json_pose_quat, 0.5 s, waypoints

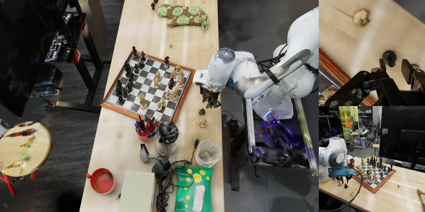R 341 108 77, 3 2 -100, -53 85 1, 31. Camera 512 661 1101, 4 -45 -89, -100 -7 -1
{"arm": {"position": [0.341, 0.108, 0.077], "rotation": [0.016, -0.275, 0.961, 0.007], "gripper": 0.031}}

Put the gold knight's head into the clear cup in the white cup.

{"arm": {"position": [0.328, 0.077, 0.073], "rotation": [0.009, -0.015, 1.000, 0.002], "gripper": 0.041}}
